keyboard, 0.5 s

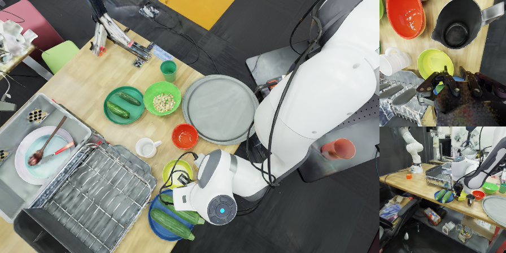R -4 815 2, -21 96 17, 75 27 -60, 42. Camera 854, 0 96 28, 100 0 0

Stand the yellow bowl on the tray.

> d1 x42
